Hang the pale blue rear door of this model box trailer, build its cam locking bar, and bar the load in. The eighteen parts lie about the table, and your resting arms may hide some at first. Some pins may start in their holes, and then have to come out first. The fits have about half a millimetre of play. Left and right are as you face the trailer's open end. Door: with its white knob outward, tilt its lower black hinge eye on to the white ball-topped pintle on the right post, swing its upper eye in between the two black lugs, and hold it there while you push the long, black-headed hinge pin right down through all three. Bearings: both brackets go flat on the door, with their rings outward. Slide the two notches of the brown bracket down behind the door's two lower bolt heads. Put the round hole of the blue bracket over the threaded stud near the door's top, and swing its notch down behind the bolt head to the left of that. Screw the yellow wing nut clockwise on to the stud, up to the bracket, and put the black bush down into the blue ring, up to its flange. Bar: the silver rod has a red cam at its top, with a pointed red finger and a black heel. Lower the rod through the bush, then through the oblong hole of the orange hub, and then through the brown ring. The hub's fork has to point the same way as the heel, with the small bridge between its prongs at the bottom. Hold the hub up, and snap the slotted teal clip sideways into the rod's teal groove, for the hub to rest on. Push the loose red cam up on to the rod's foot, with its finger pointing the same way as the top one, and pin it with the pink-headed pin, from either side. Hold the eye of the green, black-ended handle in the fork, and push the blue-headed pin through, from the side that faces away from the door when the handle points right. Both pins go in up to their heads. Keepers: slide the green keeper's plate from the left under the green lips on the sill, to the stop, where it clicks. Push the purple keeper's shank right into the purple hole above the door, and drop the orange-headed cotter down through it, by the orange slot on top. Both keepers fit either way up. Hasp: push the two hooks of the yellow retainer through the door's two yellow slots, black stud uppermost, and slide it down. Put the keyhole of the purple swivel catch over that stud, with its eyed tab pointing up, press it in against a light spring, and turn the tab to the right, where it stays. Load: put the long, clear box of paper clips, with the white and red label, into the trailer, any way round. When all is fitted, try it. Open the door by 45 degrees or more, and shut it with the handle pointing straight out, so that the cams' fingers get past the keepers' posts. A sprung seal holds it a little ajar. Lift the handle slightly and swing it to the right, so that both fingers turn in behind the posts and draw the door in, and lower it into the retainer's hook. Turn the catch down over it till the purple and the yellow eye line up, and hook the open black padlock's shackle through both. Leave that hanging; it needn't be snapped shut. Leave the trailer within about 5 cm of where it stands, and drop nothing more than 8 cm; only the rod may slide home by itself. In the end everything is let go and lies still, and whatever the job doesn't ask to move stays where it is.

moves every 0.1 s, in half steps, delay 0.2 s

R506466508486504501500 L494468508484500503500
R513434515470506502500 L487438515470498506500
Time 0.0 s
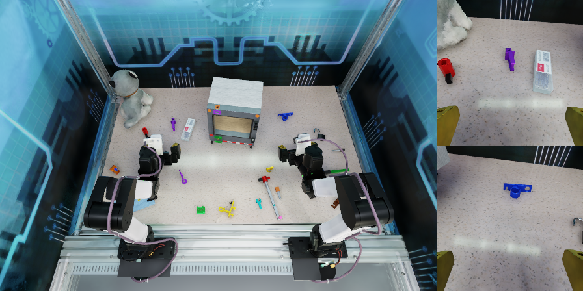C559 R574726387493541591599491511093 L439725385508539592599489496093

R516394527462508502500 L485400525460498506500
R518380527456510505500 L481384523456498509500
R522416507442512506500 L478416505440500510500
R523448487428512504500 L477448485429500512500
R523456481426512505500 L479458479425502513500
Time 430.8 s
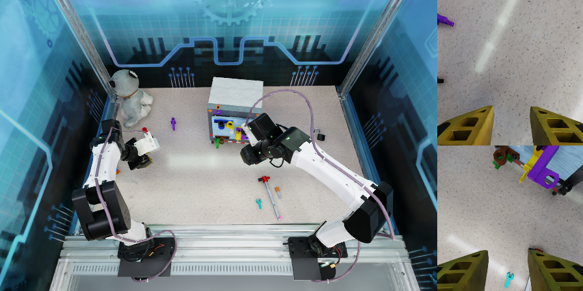C559 R526698356473591533586507550032 L426717367531590532546516413031

R565560412454516477500 L455508483476502542500
R561556412457514479500 L457506483478504539500
R565554410454514477500 L455506483478504541500
R566552408452516477500 L453506481476502542500
R565550412454516477500 L455504483478502539500
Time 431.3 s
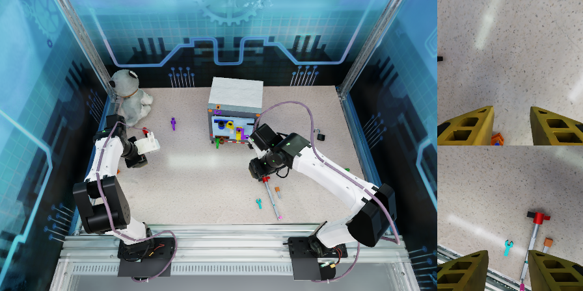C559 R533707345483597518590508544032 L420719366513596525543517411031

R569550410452516477500 L453504485476502542500
R572550405452516475500 L451502483477502544500
R569544410454516477500 L453500483476502542500
R568544406454516475500 L451500483476502542500
R566546404454516477500 L449498481477502544500
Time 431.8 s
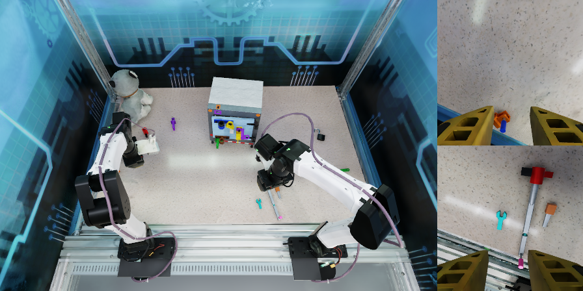C559 R543717333493600498593507535032 L413722366490598515538518409031

R565542408456514477500 L453496483478502541500
R551546421463512480500 L447496483475502548500
R536548434471508484500 L441496484473502552500
R525536448477506487500 L451494485479502543500
R516518465483506491500 L447494483479500543500
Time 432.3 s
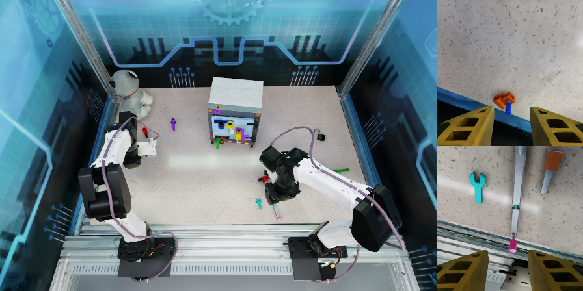C559 R551726323500599484595505530032 L407723366471596507535517408031

R511504475488506493500 L445494485479500543500
R513500475487504491500 L449498487478500541500
R514500471485504491500 L455502489484502533500
R516500471485504489500 L463500492489502525500
R518500471485504489500 L468502494493502518500
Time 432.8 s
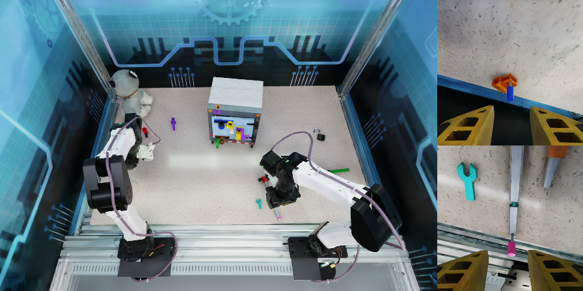C559 R551729322499598482596506528032 L400726364452588497531514406031

R518500473485502489500 L471508488491502515500
R517500475487500491500 L473512486489502513500
R513502481490500493500 L471514484489502513500
R507502488492498494500 L469514484489500513500
R504502494 L471510484489500511500
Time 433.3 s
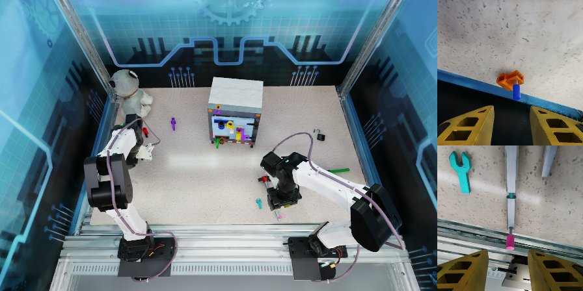C559 R553729319502598478597504526032 L398727366448586499530517406031

L475504485489500511500
L479502483489502511500
L481500483489502511500
L481500481487500509500
R498498504 L483498481487500509500
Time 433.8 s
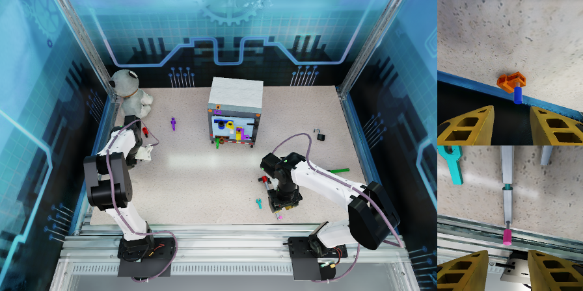C559 R554729318504597475597503526032 L396729366448585499530517406031

L485500483489500509500
R498498504 L491498487490500507500
L495498488492500502500
L499500488494500500500
L502500492
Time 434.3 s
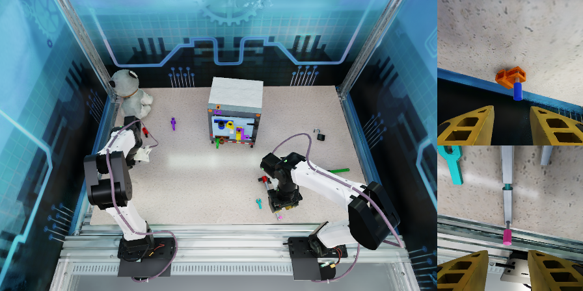C559 R554729318504597475597503526032 L394729364444583496529515406031

L502498496
hold
hold
hold
hold
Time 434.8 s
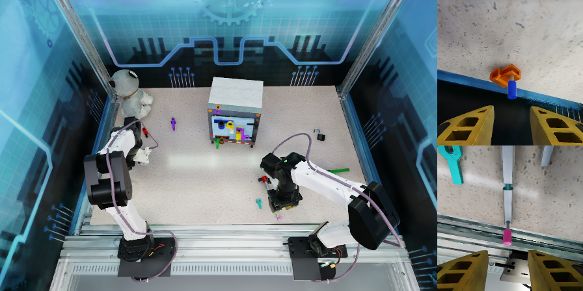C559 R554729318504597475596503526032 L394729363444583494529513405031

hold
R498514494 L490512501504498496500
R499528488500502498500 L484522499506494492500
R501536484 L480530499507494490500
R501536486500502496500 L488528507509496489500
R501534490 L497528514509500489500
R500534494 L499528518509502491500
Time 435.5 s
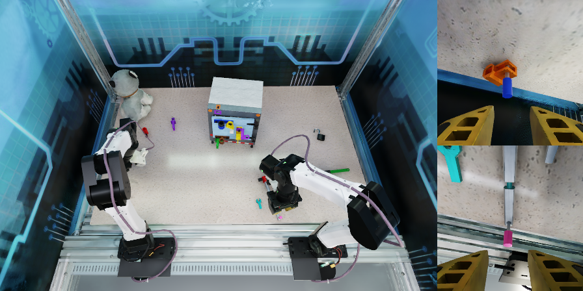C559 R554731316505596474596502528032 L391730361445583492533512406031

R502536492502506498500 L497530516509502491500
R502532492502506498500 L497528512508500494500
R502530494 L497526514508500494500
R502530494 L497528516508502496500
R502532492 L497530514506502496500
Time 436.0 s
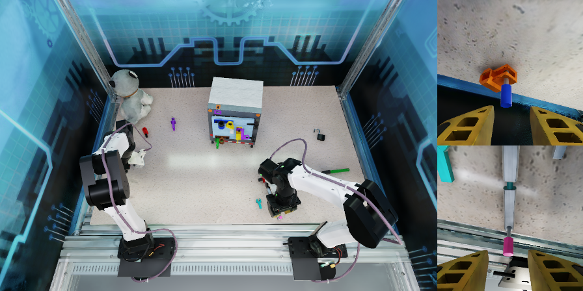C559 R554734315506596474596502528032 L389733361448585493534513407031

R502528492 L499526512506502496500
R502522494 L501520514508502496500
R502518496 L503514514508502496500
R502516496 L505512514508502496500
R504516494 L505512514508502496500
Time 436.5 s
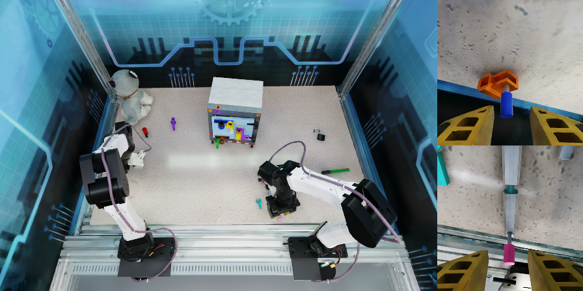C559 R554737315506596474596502528032 L388735361448585493534513407031

R504516494 L505512514508500496500
R504512496 L503510512506500496500
R500508500 L503506510
R500504502 L500504506
L500502502
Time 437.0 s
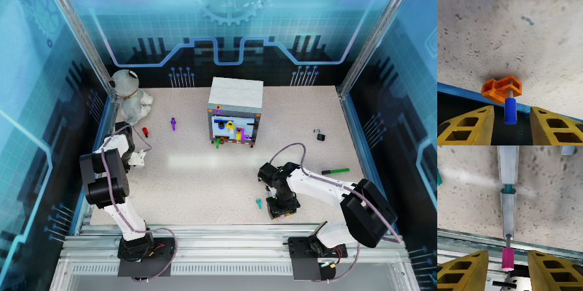C559 R554738314506597474597501526032 L388736362449586495534515407031

hold
hold
hold
R502500500500500498468 L500500500500500502469
R502500500500500498468 L500500500500500502469
R502500500500500498489 L500500500500500502489
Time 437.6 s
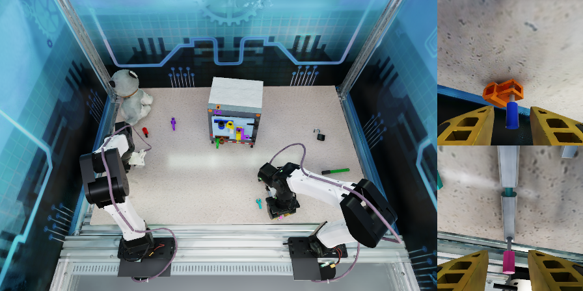C559 R554739314505597475597501525012 L388737363450586496534515407011

R502500500500498500492 L500500500500500502492
R502500500500498500492 L500500500500500502491
R502500500500498500492 L500500498500500502491
hold
hold
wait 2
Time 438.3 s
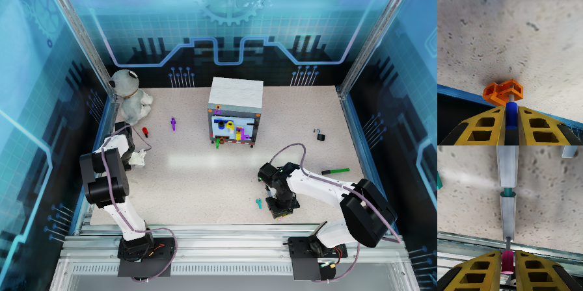C559 R554739314505597475597501525009 L388737363450586496534515407010

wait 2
R500494498 L504494498
R502488496 L506488500
R502482494 L506482498
R502476494 L504476498
R502476494 L504476498
R500478496 L504476498
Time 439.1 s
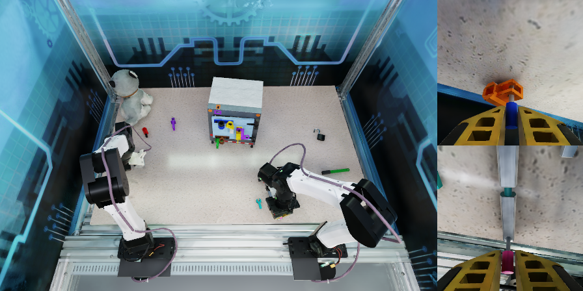C559 R554739314506597474597501526009 L388737363449586496534516407010

R498480500 L504476498
R498480500 L504476498
R498480502 L504476502
R498480500 L502478508
R496482502 L501482510
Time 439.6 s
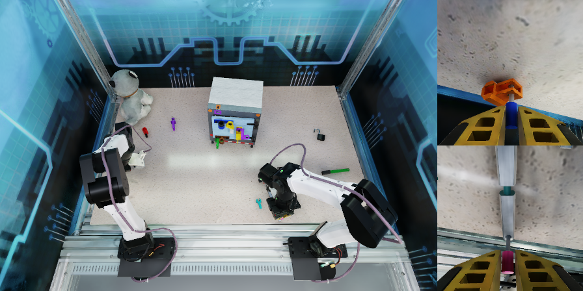C559 R555738313506596474597501526009 L388736361449586493534512407010

R494488504 L500488508
R494494504 L500496506
R496498504
hold
hold
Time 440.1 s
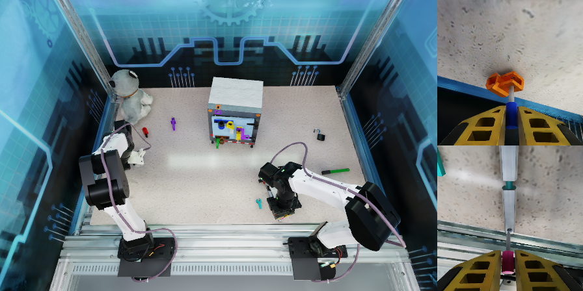C559 R554736313506596474596501526009 L389734362449586495534515407010

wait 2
R498488502 L500496502
R498476502 L500490502
R500476500 L500490502
R504472496 L502484500
R508470494 L504480496
R506476494 L504478494
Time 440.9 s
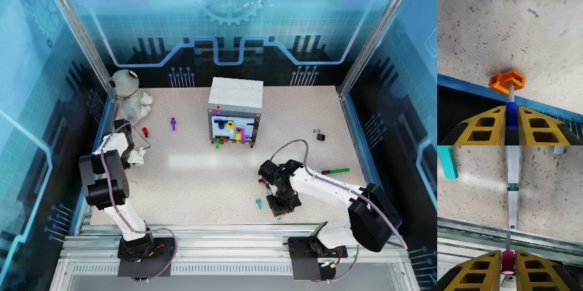C559 R553733314505597476596502526009 L388733363449586496534516407010

R504486496 L504478492
R506496494 L504480492
R506498494 L504482492
R504500496 L504486492
L504490492
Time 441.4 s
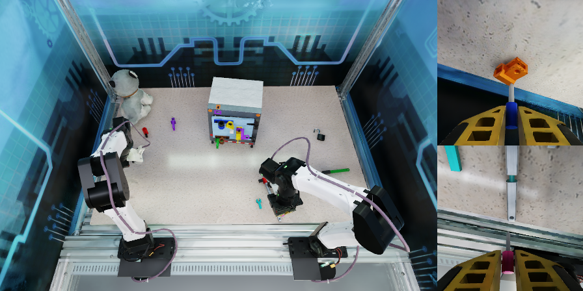C559 R554729314505597475596502526009 L389729363449586496534516407010

L504496492
L502498494
L502498496
L502498496
L502498496
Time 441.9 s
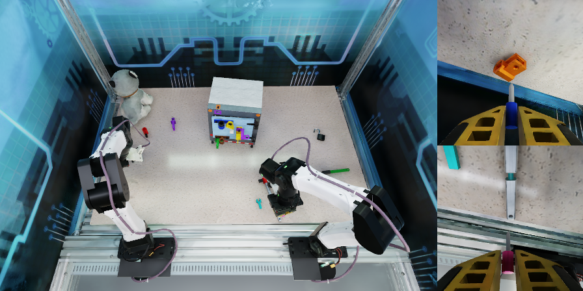C559 R554729314506597475596501526009 L389728362449586496534516407010

hold
hold
hold
hold
hold
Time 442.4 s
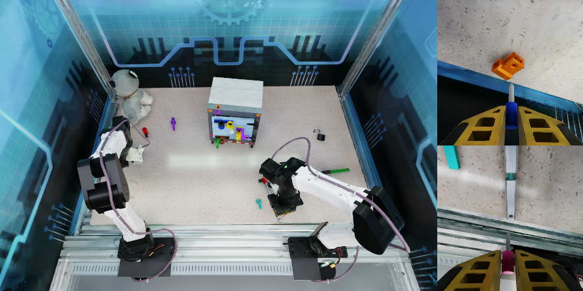C559 R554729314506597475596501526009 L389727362449586495534515407010

R484502475502500500492 L504496472504500496491
R471502450506498500492 L511490443507498492491
R458504430508498500492 L513488415509496489491
R469508446506504500492 L510496429506496492491
R465512448508510500492 L508506427503496490491
R457514447510512501492 L513512421503496486491
R446514433512508503492 L518510405505496484491
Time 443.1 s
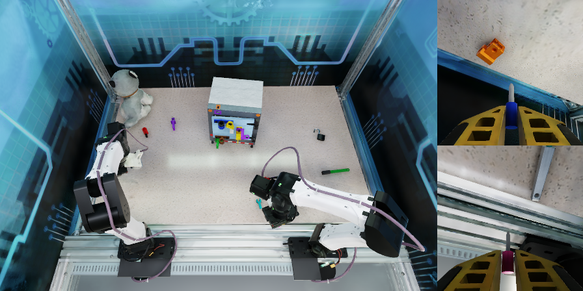C559 R549728303509598480594498533009 L392721352452588502536523410010

R455512455510512505492 L516506427503500488491
R446512463516514507492 L525510442505500482491
R434514466523514511492 L533518450506502474491
R422514463529508510492 L539522444508500469491
R405514484539510516492 L549520455512500463491
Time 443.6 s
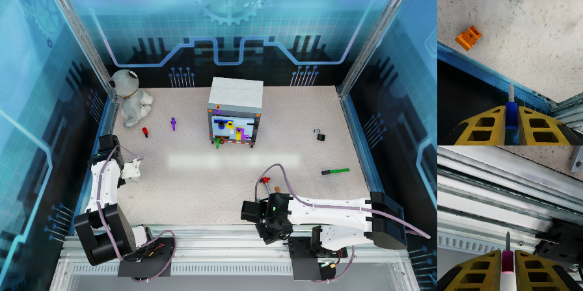C559 R542729291509599486594496535009 L395719340458590508542528413010

R392512505547512521492 L560524470515500457491
R387510525554512525492 L568530490517502451491
R390510539558510527492 L572534502521500447491
R399510550556510527492 L569532514521500449491
R407508554554506527492 L565530520521498451491
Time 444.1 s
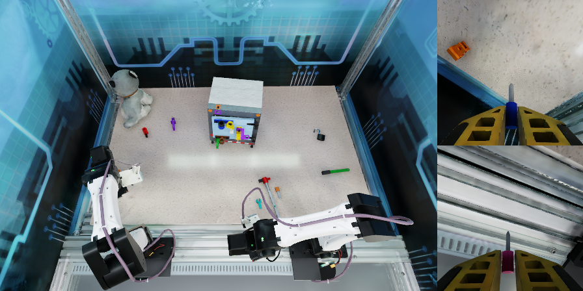C559 R530731286505600508593492536009 L402718334476595520549529418010

R411504558552506525492 L564528524521496451491
R413502555552504525492 L560526528523494452491
R415502553548502525492 L554522531523494456491
R421502551546502523492 L548516535526494460492
R425500555544502523492 L544512539526494462491
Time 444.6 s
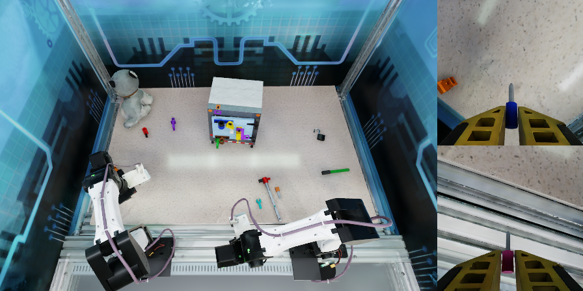C559 R517733294497593538594490532009 L415722336504595530558522422010

R425498557544502523492 L542512539526494462491
R429498554542502524492 L540512540526496464491
R433496554541500522492 L538510540524498466491
R437496552537500520492 L535508540524498470491
R441496552535500518492 L531506540522498473491
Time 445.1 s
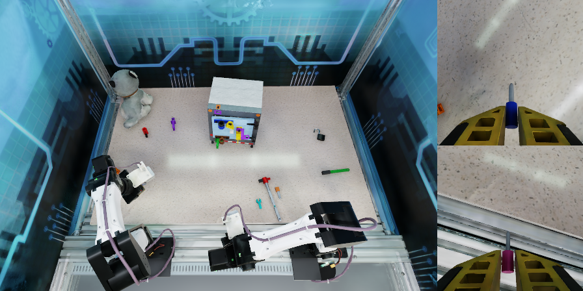C559 R510735300491584554595491530009 L422724339520590539564518426010

R445496555535500518492 L530508538522498473491
R450496561535500516492 L531508540522498473491
R454498565535500516492 L533510540520498473491
R462502566535500512492 L533508542520500473491
R472506570535500510492 L533508546520500473491
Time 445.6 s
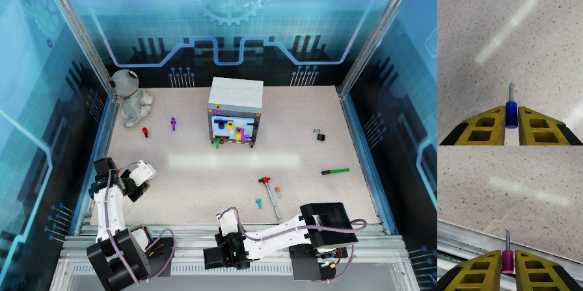C559 R503734308483573567596495529009 L427725344531582549570515430010

R478508571533500508492 L533510548520500473491
R482506573531502508492 L533512548518500473491
R482504573531502510492 L531512548518500473491
R485504575529502510492 L529510554518500473492
R489504579529502508492 L530510558520502473492
